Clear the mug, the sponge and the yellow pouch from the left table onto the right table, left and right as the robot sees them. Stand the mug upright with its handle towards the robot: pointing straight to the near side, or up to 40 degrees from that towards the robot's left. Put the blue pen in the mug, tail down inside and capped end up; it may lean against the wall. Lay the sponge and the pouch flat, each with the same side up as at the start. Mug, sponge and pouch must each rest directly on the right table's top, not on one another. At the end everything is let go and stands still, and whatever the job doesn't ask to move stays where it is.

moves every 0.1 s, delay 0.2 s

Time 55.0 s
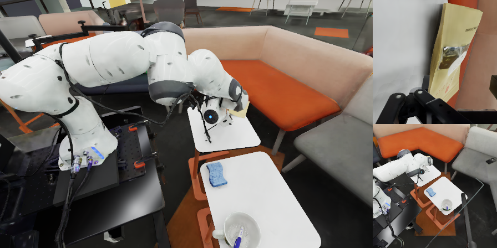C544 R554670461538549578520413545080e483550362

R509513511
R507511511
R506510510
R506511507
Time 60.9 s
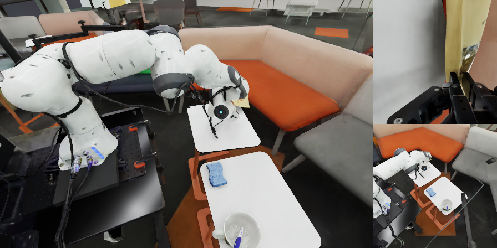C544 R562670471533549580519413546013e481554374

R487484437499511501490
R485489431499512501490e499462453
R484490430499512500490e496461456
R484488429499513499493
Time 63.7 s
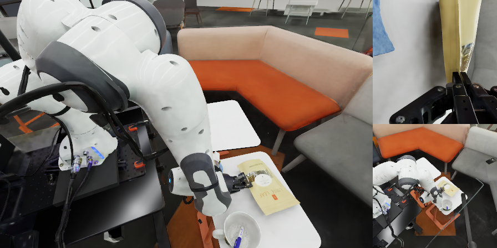C544 R553669331585550517549413510006e467525321

R498511499
R497510499
R496510499
R496510499
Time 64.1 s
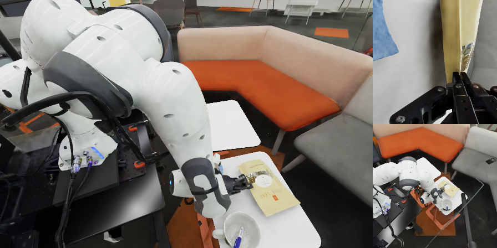C544 R554671331586548517548412508005e468527320

R495509499
R495509500
R496507500
R496506501
R497504501
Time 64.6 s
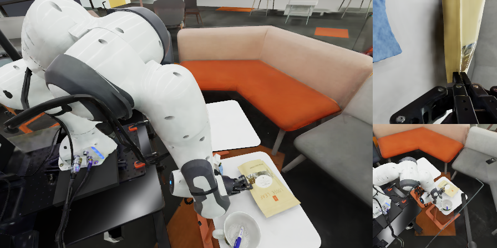C544 R554672330586549516548413507005e468528320

R497502501
R497502502
R497501502
R498501502
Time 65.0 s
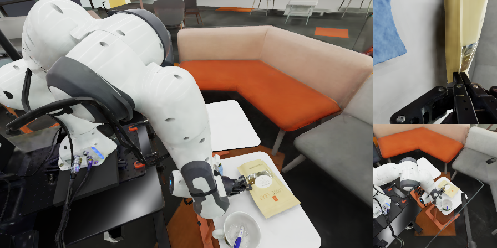C544 R554673330586549515548413507004e468529320

R498501502
R498501502
R498501502
R498500502
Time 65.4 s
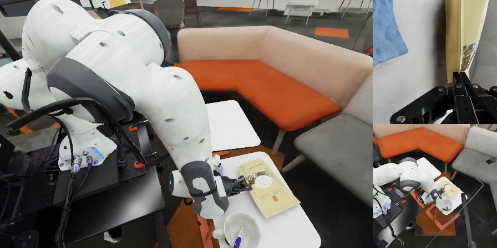C544 R554673330586549515548413508004e468529320

R499500502
hold
hold
hold
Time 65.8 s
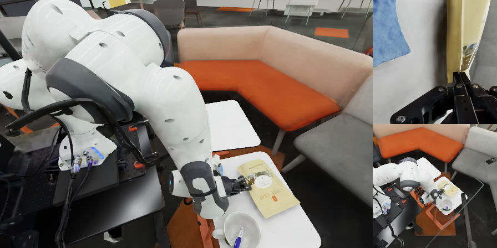C544 R554673330586550515549413509004e468529320

R499499501500500500540
R499499501500500500540
R500498500500500500540
R506492497501501498540
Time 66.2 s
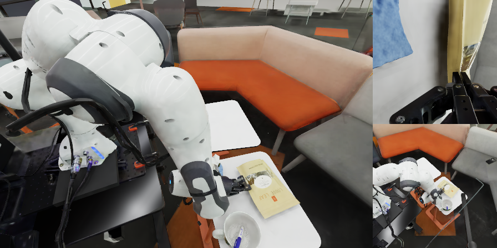C544 R553675331585551515550414509010e468529320

R508489494501501497536
R508488494501501497526
R501489494501501499517
R493490494501501501508
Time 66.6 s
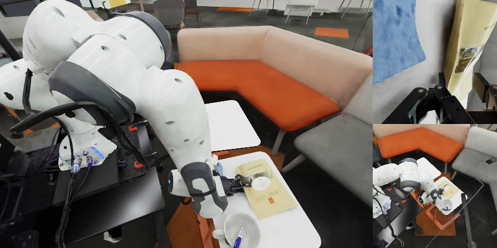C544 R552676332584552516551415510047e468529319

R479489493500501505500
R466487492500501509500
R465478492499501513500
R469468493498501515500
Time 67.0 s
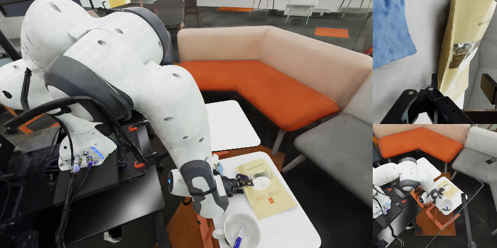C544 R551674331584553515552415511061e468527320

R477458495498501515500
R482453498498501514500
R485454501499501513500
R485458503499501512500
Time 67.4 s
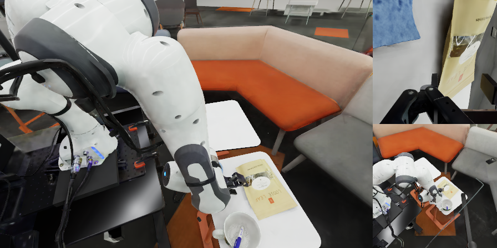C544 R544667328576564514562423513061e464517322

R486466503500501510500
R487474502500501508500
R489484501500501506500e494482514
R490493501500501504500e497489511
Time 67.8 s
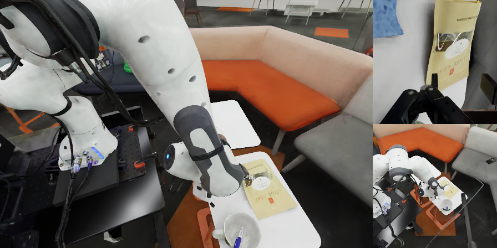C544 R542655328569572512570430514061e460506327

R492498502
R492500501
R493500499
R494499497
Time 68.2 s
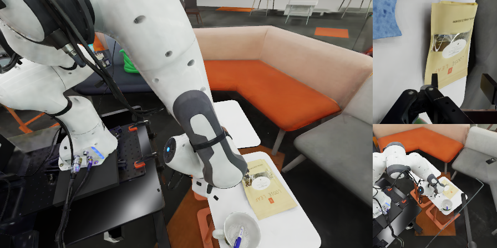C544 R541653329567573512572432514061e459502329

R496499498
R497498499
R499498501
hold
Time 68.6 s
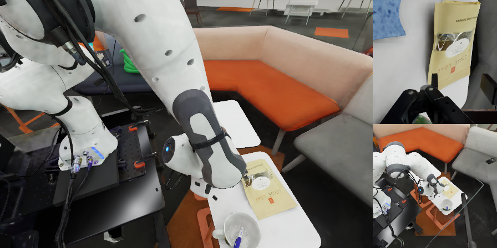C544 R540653328566574511573433513061e459502330

hold
hold
hold
hold
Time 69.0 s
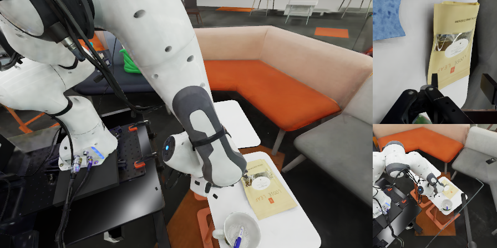C544 R540652328566574511573433513061e459501331

hold
hold
hold
hold
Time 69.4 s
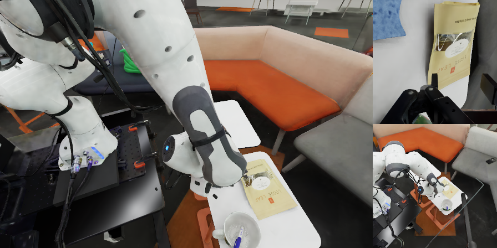C544 R540652328566575511573433513061e459501331

hold
hold
hold
hold
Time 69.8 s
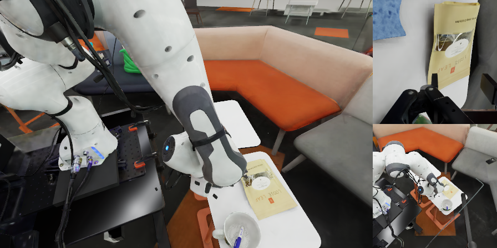C544 R540652328566575511573433513061e459501331

hold
hold
hold
hold
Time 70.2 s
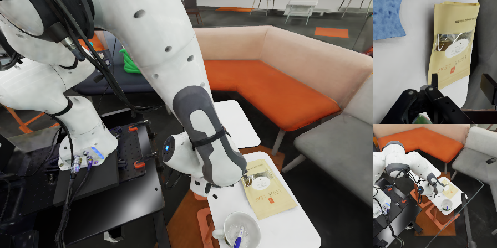C544 R540652328566575511573433513061e459501331

done
